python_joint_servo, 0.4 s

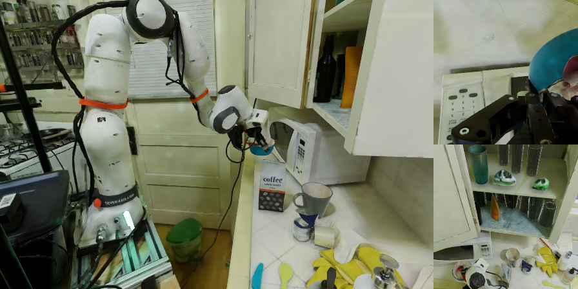R joints -2 13 0 -143 0 192 19, 613 -16 151, 59 -2 -81, 30 93 19, 7. Camera 6 -685 529, 44 82 -37, 88 -48 -4
arm.servo_j([-0.032, 0.220, 0.008, -2.488, 0.007, 3.354, 0.332])
arm.gripper.move(0.007)

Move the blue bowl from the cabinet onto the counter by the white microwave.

arm.servo_j([0.009, 0.463, 0.010, -2.293, 0.010, 3.432, 0.331])
arm.gripper.move(0.000)
